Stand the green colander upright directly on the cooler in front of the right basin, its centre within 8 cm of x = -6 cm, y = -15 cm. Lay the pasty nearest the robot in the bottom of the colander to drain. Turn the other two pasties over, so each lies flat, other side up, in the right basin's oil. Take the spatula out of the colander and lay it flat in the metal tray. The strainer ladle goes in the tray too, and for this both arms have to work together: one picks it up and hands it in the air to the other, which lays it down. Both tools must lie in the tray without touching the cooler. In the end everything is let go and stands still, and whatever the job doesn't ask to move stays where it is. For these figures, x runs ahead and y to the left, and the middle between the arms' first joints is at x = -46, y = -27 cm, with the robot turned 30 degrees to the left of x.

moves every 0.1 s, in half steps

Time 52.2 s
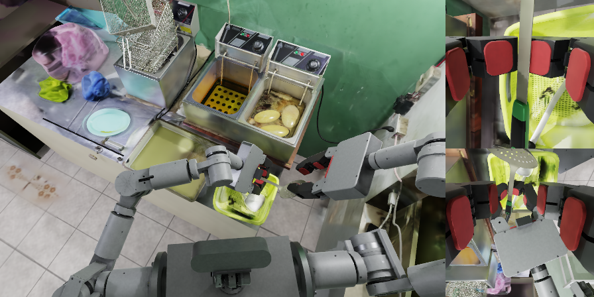C562 R557708328463591519452499412071e646637267 L539766353546588515457536418001e424678316

R500500500500500500507
hold
R500500500500500500511
hold
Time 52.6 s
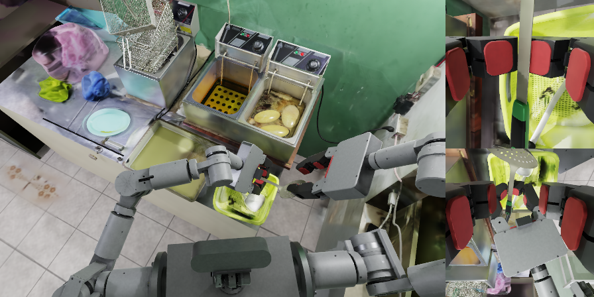C562 R557708328463591519452499412064e646637267 L539766353546588515457536418001e424678316

hold
R500500500500500500514
hold
R500500500500500500507
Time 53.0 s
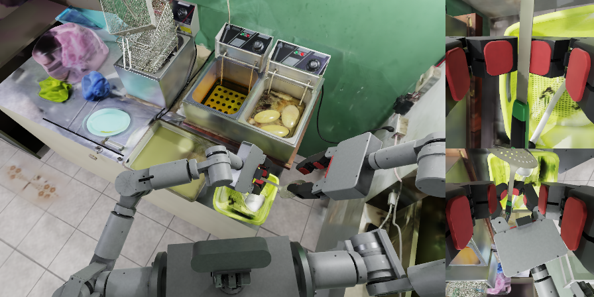C562 R557708328463591519452499412073e646637267 L539766353546588515457536418001e424678316

hold
hold
R500500500500500500509
hold
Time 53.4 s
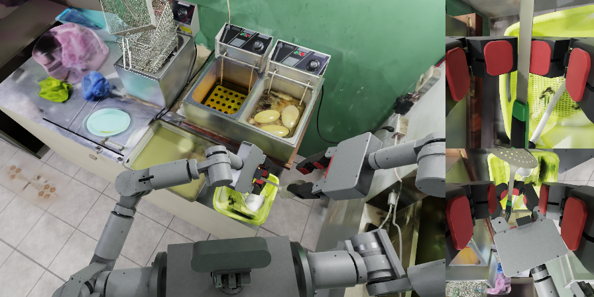C562 R557708328463591519452499412065e646637267 L539766353546588515457536418001e424678316

hold
R500500500500500500514
hold
R500500500500500500505
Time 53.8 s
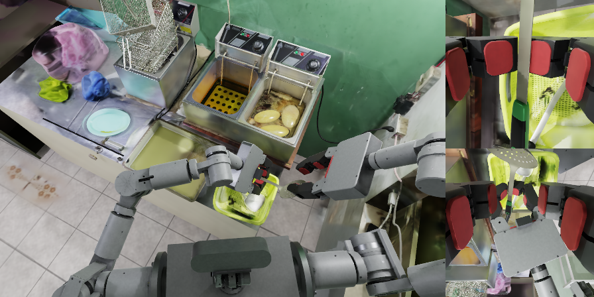C562 R557708328463591519452499412072e646637267 L539766353546588515457536418001e424678316

hold
hold
R500500500500500500510
hold
